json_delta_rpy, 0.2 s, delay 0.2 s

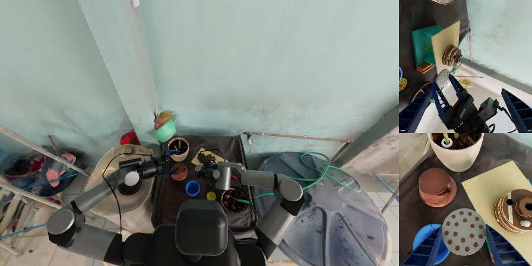R 429 -29 181, 52 36 -77, 58 -81 1, 61. L 430 103 278, 53 -77 -36, 47 -10 88, 101. Camera -51 -15 1063, 67 0 -75, 2 -100 1

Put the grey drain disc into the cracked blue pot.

{"right": {"position": {"x": -16.1, "y": 11.2, "z": -20.9}, "rotation": {"roll": -0.2, "pitch": 1.1, "yaw": 0.1}, "grip": 0.20}, "left": {"grip": 1.00}}
